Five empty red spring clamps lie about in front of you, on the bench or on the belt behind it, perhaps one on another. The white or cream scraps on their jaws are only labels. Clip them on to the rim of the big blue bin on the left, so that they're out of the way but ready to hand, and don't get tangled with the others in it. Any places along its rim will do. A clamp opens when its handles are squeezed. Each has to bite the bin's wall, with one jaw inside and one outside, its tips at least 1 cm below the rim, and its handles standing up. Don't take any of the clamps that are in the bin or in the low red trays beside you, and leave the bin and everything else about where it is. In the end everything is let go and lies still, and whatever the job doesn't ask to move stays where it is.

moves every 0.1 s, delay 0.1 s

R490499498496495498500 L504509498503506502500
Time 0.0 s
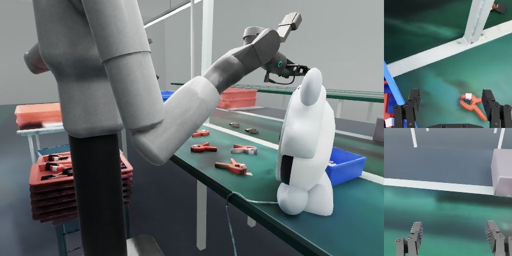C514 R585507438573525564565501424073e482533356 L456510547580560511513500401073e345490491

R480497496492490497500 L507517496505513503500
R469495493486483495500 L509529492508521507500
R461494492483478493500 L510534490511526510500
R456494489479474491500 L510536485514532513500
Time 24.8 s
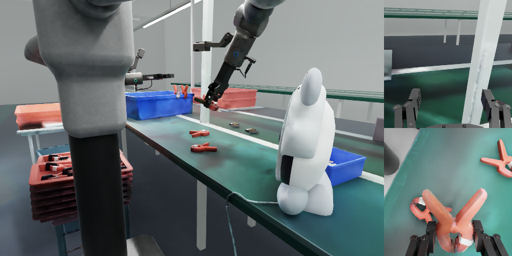C514 R511526441458584535551491585042e530462340 L475507537598490519519496402072e344483494

R480470556512493512490 L506497435504519489500e504514499
R481471555511494511490 L506497435505520489500e507516502
R481473551510495510490 L504496437505520488500
R482475546509496510490 L503498436506521489500
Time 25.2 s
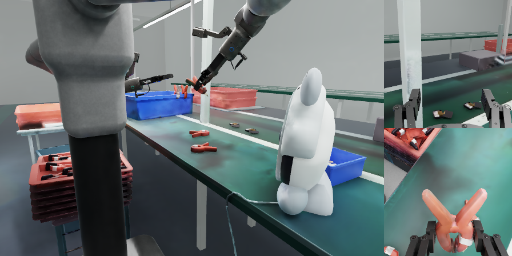C514 R502514463442570542545484588042e533463355 L477506509596474489490502401072e346487495

R485480538507498508490 L505497442507521490500
R488484531505499506490 L506496448507521491500
R492489522504499504490 L511492461506517493500e518522508
R494492515503499503490 L515490472506513495500e518523504
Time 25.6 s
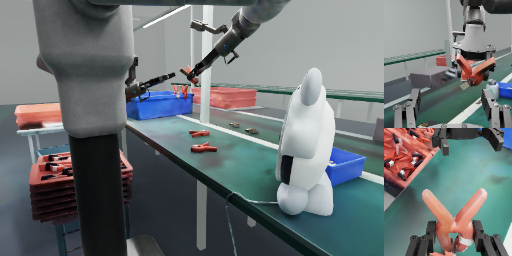C514 R497507475435561545543481588042e533465365 L479505487585466460462514408072e352493500

R498496508 L514489485504508496500
R499499503e500493503 L511491492502505497500
Re500493501 L507495497
L503497500
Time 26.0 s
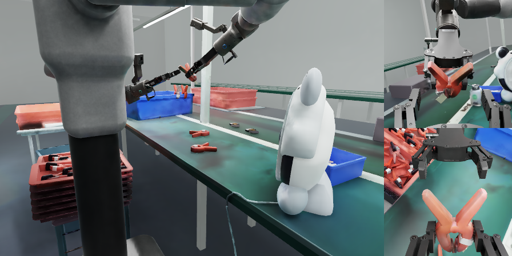C514 R496506477434559546544481588042e533464368 L483502483580464452455518412072e357498501

L501498501
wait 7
L506497496
L512495492
L516492487
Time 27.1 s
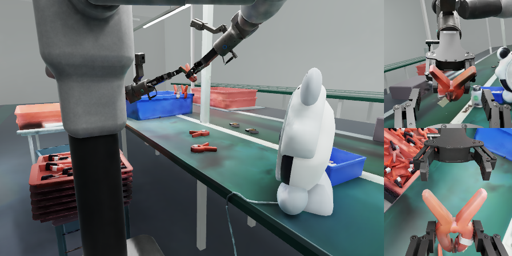C514 R496506477434559546544481588042e533464368 L485502482580465452456518412072e358500501

L518491487
L517490488
Re500492501 L515491489
Re500491501 L510494492
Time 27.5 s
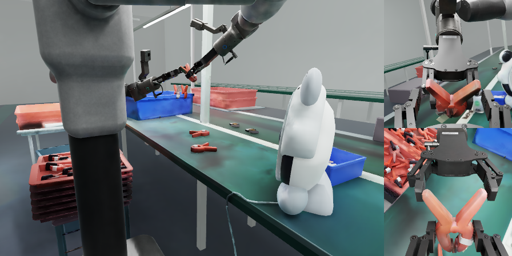C514 R496506477433558546544481588042e533463368 L492499478580465452456518412072e362504501

L507495494
L504498497501500500479
L501499498501500500479
L500500499500500500486
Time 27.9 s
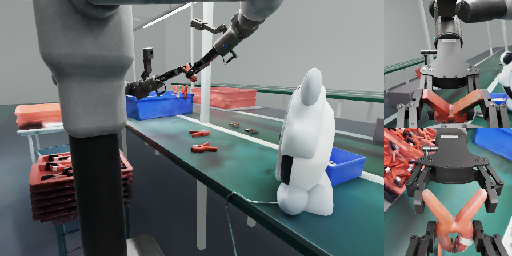C514 R496506477434559546544480588042e533462368 L494497476580465452456519412057e363506501

L500500499500500500494
hold
hold
hold
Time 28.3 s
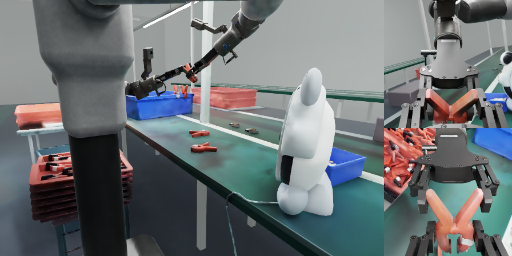C514 R496506477434559546544481588042e533462368 L494497476580465452456519412055e363506501

R499500500500500500530 L500500500500500500460
R499500500500500500530
R499499500500500500526 L500500500500500500460
R501499501500500500508 L499500500500500500474
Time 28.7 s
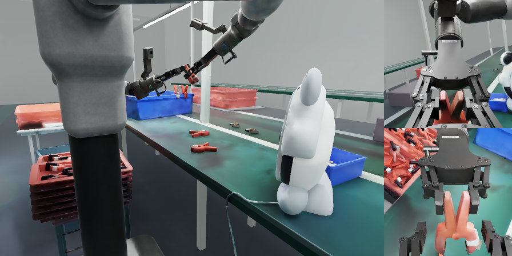C514 R496506477434559546543481588071e533462368 L494497476580464452456519412024e363506501

L499500500500500500477
L500501500500500500477
L500501500500500500477
hold
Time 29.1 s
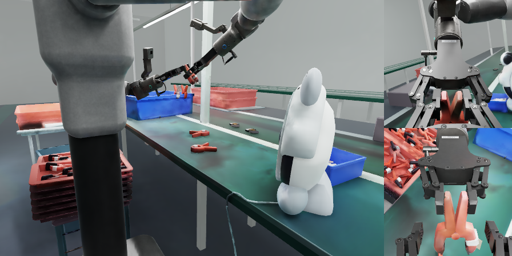C514 R496506477434559546544481588071e533461368 L494497476580464452456519412024e362505501

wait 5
R506495495 L492503504
R512489491 L484507509
R523485485498499494500 L475514517497496503490
R529484480497497489500 L470518522495492504490
R529505471494493478500 L471524533489484509490
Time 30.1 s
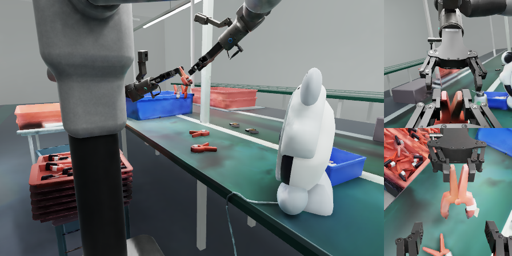C514 R503501471437565542539480590071e533456365 L485501482583464458461516409024e356499499

R525528464491490470500 L474526544484477513490
R513542460490487470500e495471491 L479521552485475514490e467477471
R507547461491486473500e495474492 L484513559487475514490e474482472
R502550459492486475500 L489503565491477513490
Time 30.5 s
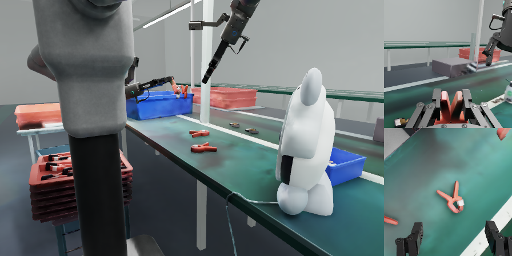C514 R511515457464590525515479597071e531447362 L478509505597476497494491401024e345490491

R497549458492485477500 L491498565493480513490
R491547455492483480500 L493494565496482512490
R488546454492481481500 L493491564497484511490
R486541456493481486500e497491502 L494489565498485511490
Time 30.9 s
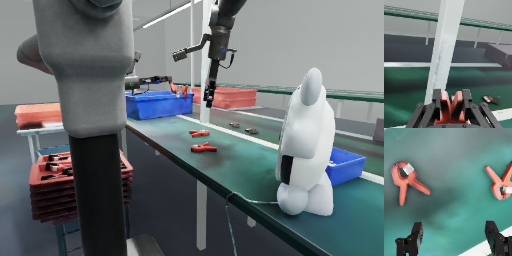C514 R510534440491599510486489598071e530443360 L474509532597494525524483404024e341485488

R484536460493481490500e497492505 L494488565499485511490e503499506
R489532471494484494500 L494488565501486511490e506501511
R491530480495487498500 L495486567501486511490
R495523489497492500500 L496489562502487511490
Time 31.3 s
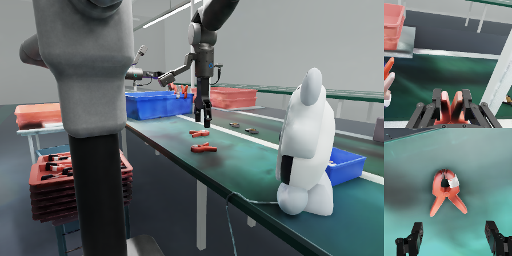C514 R506547428500600502463498593071e530442362 L471507559589512545546487412024e342483492

R496517494498495500500 L496491556503489510490
R498509498 L497500545502490509490
R499504499 L498505536502491509490
L500509519502494507490
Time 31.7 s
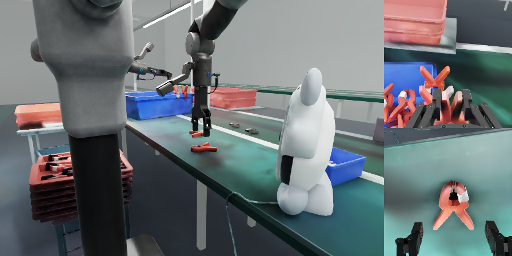C514 R506551427500600500459500591071e530443364 L469507578578523558560497420024e347481499

L501510509501496505490
L502506502500498502490
L502501500
L502498499
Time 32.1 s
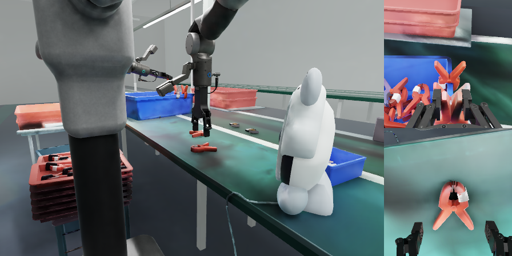C514 R506551427500600500459500591071e530443364 L469510580575525561563501423024e349479502

L502498499
L502498499
L502498499
L502498499
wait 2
